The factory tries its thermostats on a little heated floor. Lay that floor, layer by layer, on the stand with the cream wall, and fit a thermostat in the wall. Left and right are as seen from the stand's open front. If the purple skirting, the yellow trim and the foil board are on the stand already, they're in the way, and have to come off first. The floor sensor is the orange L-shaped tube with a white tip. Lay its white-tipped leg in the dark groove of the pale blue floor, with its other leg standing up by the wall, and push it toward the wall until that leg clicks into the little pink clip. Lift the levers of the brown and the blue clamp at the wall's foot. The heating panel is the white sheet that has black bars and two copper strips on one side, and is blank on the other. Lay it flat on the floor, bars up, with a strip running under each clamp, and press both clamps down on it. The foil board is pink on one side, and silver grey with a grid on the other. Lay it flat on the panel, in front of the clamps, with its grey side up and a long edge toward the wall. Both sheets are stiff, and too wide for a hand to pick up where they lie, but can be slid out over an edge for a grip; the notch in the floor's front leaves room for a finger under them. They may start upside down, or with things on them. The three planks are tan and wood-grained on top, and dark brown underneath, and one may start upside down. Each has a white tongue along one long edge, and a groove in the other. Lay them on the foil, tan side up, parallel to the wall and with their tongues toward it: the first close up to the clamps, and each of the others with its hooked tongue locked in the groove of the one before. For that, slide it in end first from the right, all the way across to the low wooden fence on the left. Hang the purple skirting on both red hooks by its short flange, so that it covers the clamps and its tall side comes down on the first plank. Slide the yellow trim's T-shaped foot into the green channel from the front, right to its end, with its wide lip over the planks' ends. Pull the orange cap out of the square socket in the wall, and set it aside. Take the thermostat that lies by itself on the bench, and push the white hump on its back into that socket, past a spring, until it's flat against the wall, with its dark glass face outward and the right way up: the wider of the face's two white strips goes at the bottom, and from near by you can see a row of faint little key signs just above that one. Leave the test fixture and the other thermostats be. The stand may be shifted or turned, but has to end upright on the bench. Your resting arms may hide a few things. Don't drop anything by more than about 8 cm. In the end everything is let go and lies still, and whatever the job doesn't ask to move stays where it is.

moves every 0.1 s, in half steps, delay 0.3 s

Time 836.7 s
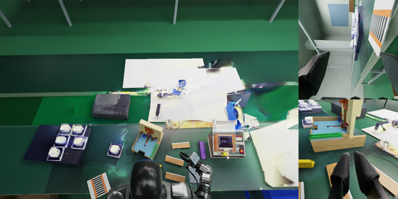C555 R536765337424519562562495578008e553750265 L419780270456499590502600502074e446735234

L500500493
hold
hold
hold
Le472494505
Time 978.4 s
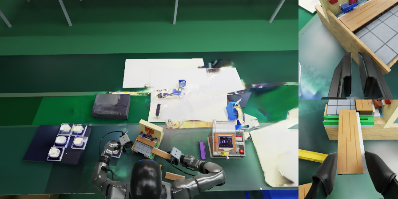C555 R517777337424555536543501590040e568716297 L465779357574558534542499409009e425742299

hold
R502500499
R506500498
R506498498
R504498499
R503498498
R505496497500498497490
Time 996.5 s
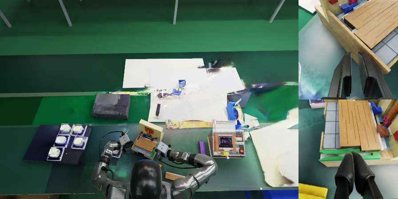C555 R499774344428559537545498589000e562719307 L465779357574558534542499409009e425742299

R507496510
R515496519
R522496524
R519496523
R515496519
R513496518501500502500
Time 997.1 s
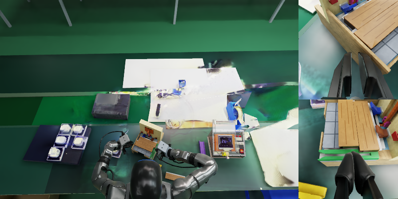C555 R500774345428559536544499590000e562718307 L465779357574558534542499409009e425742299

R513496518
R513496518
R511496516
R507496510
R505496507
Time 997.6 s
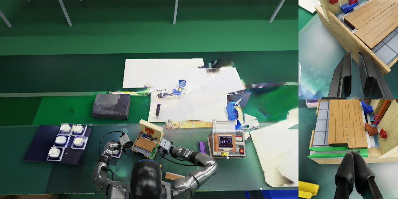C555 R503774349427559536544499590000e563718307 L465779357574558534542499409009e425742299

R501496504
R501496504
R501496504
R501496504
R502498503
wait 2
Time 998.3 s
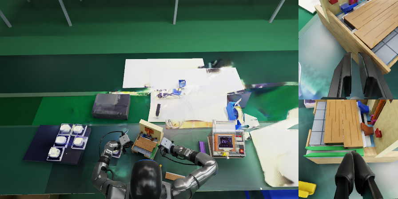C555 R504773350427558536544499590000e563718307 L465779357574558534542499409009e425742299

hold
hold
R498508501
R495516503
R492522503
R494524502
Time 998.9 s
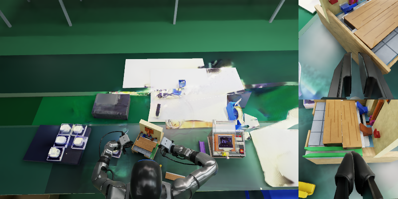C555 R504773351427558536544499590000e563718307 L465779357574558534542499409009e425742299

R497518500
R499510498
R494508499
R488508501
R487506502
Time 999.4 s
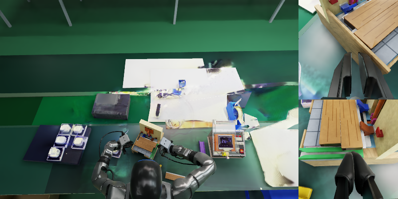C555 R503776352427557536544500590000e561720308 L465779357574558534542499409009e425742299

R486504505
R485502506
R483502507
R489502505
R495500503
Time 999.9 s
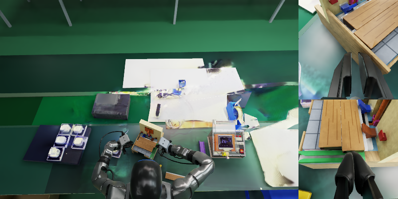C555 R501777352427558536544499590000e560721310 L465779357574558534542499409009e425742299

R496498501
R496498501
R507486495
R518474490
R514480488
R503492490
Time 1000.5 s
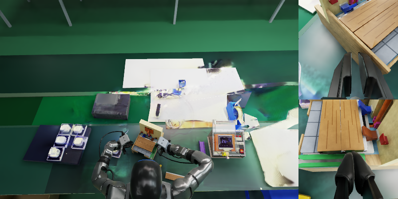C555 R500777353427558536544499590000e559721310 L465779357574558534542499409009e425742299

R497500495
hold
hold
hold
R520506476498496501500
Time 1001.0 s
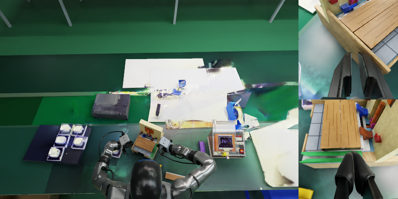C555 R502774352427558537544499590000e562719308 L465779357574558534542499409009e425742299

R538512454500494503500
R546516441500492503500
R545518435500488503500
R547516435502488503500
R547518435502488503500
R546518433501488504514
R549518434500488503514
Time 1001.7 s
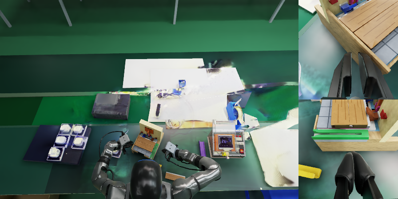C555 R511776343425557534542500591000e566717301 L465779357574558534542499409009e425742299

R552518434500490503510
R553520433500490503515
R554522430500490503514
R555520432498490501507
R557520431498490501515
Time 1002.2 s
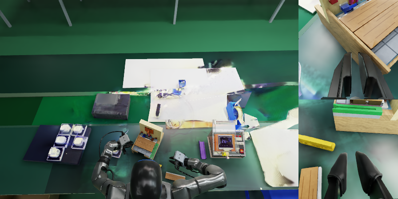C555 R522779330421554530535500594016e569716294 L465779357574558534542499409009e425742299

R558520430498492501515
R555520432498492501507
R537514448497492500500
R532512455497494500520
R529514455494496499520
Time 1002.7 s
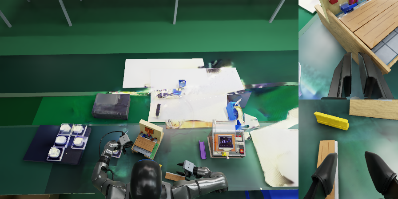C555 R533782318418551526530499595041e570719289 L465779357574558534542499409009e425742299

R532516455494498499511
R528512460
R526510464494498499500
R521510468493498497500
R520510469493498497500e501510480
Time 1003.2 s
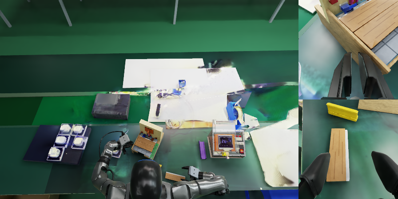C555 R539784311416549523526498597061e570722287 L465779357574558534542499409009e425742299

R519512467493498497500e501510477
R517510476
R516506481
R512506479
R508506480493500497500
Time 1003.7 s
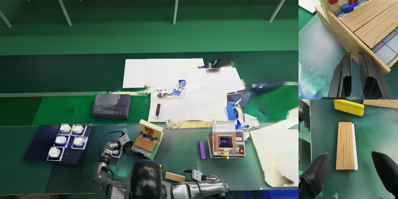C555 R542785307416549522524499597061e570725284 L465779357574558534542499409009e425742299

R506506481492500499500
R506508481492500499500
R507508483493500497500
R506508481493500497500
R505506482494498499500
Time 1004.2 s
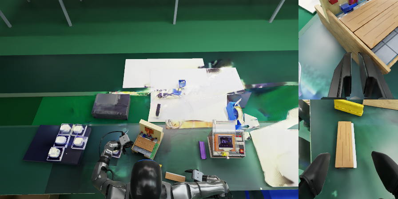C555 R543785307415549522524498597061e570726284 L465779357574558534542499409009e425742299

R504504488
R504502495
hold
hold
hold
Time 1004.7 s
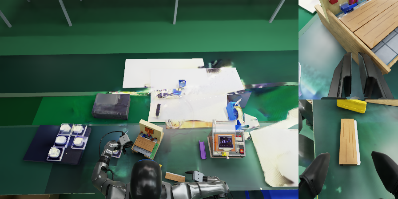C555 R544785305416550520523500597061e570726284 L465779357574558534542499409009e425742299

hold
R491514501499502498500
R485526503
R482532503
R487524506
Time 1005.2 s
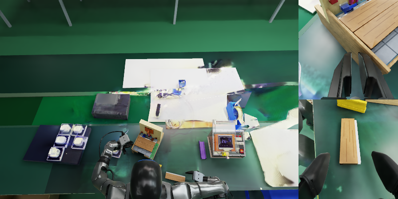C555 R544786305416550521524500597061e570727284 L465779357574558534542499409009e425742299

R491518509
R492516506
R490514507
R491512509
R490512507
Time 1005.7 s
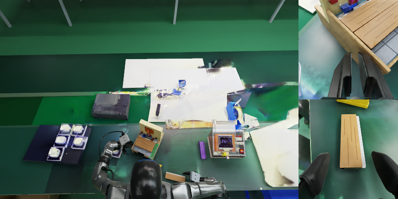C555 R540791305416550520524502597061e569730284 L465779357574558534542499409009e425742299

R493512507
R496506505
R499502506e501500492
R499500506502500499460
R500498507503500498460
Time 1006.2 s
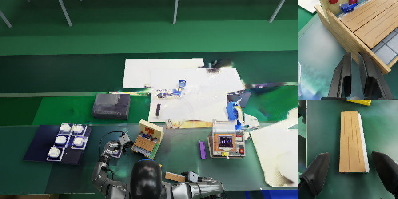C555 R538794305416550520524502597061e568732284 L465779357574558534542499409009e425742299

R499498508502498499460
R501498504502500499461
R500500503502500499460
R500500500500500500461
hold
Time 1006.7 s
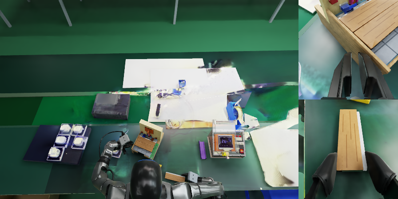C555 R539794306417551521524501597040e568733283 L465779357574558534542499409009e425742299

hold
hold
hold
R497476507
R496454512500502500490
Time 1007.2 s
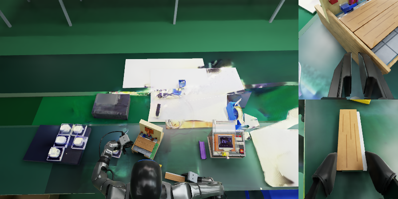C555 R538794306417551520524501597040e568731283 L465779357574558534542499409009e425742299

R474448526501506502490
R452456536500508503490
R443462545498510504490
R443464547500510503490
R444464552500512503490
R446464552501512502490
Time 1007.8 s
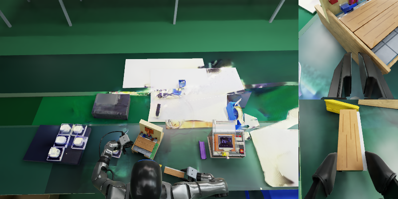C555 R536785312419552525529499596040e571722285 L465779357574558534542499409009e425742299

R464476535500508503490
R466480529500506503490
R467480530501506502490
R465476534503506500490
R471480528
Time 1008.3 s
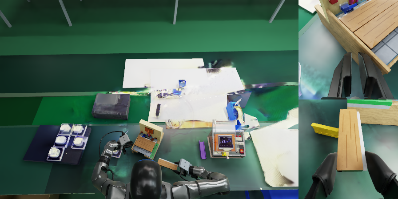C555 R526779321421552531536500593040e571715287 L465779357574558534542499409009e425742299

R479486522503504500490
R480490517
R479492515
R474492516
R476494514
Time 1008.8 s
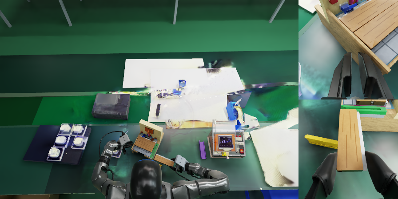C555 R521777326422553534540500592040e571714289 L465779357574558534542499409009e425742299

R478494513
R478494513
R479492512503498505490
R479490512503498505490
R479486512507498507490
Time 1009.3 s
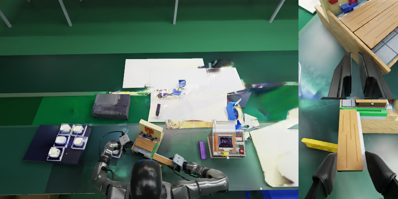C555 R519777327423554534541500591040e571715290 L465779357574558534542499409009e425742299

R479484512507498507490
R479484512507498507490
R479484512507496507490
R478484510507496507490
R479484512507496507490
R479484512507498507490
R486488508506498505490
R492490506503498505490
R498494501501500502490
R503498498
hold
R498496501
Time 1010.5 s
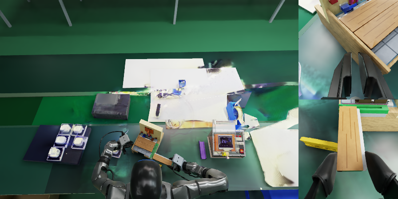C555 R519778327424555534541501591040e571716290 L465779357574558534542499409009e425742299

R495486503503496498490
R495478503507494495490
R492480503505494497490
R491486504506496501490
R484490509504496502490
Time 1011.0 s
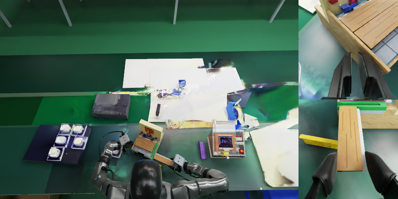C555 R521778327425557535542501591040e571715289 L465779357574558534542499409009e425742299

R481492511504496502490
R476492512
R474492511504498502490
R475492513505498504490
R475492513505498504490
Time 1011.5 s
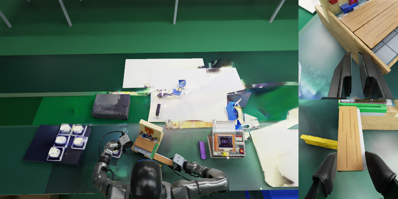C555 R520778327426558533541500591040e571714289 L465779357574558534542499409009e425742299

R475492513505498504490
R475486513506496505490
R475482513507496507490
R475480513509496509490
R475480513509496509490
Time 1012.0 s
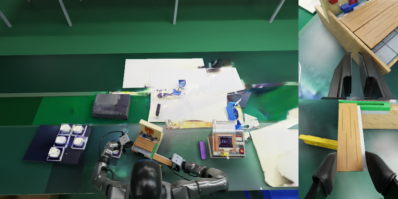C555 R519779327427560533541500591040e571715290 L465779357574558534542499409009e425742299

R475480513509496509490
R475480513509496509490
R476480512509496509490
R481482511507496507490
R486484508506496505490
R492488506506498505490
R496490505505498504490
R496490505505498504490
R495492503
R493492505
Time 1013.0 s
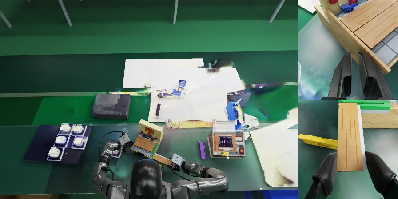C555 R519779327427560533542500591040e571715290 L465779357574558534542499409009e425742299

R495486503503496500490
R495480503504496499490
R492476503504494499490
R489474505504494499490
R490478507506496501490
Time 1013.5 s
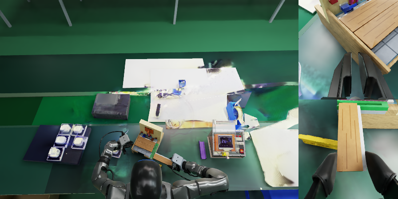C555 R520778327428560534542500591040e571714290 L465779357574558534542499409009e425742299

R489486505
R490490507
R492490506
R492490506
R492490506
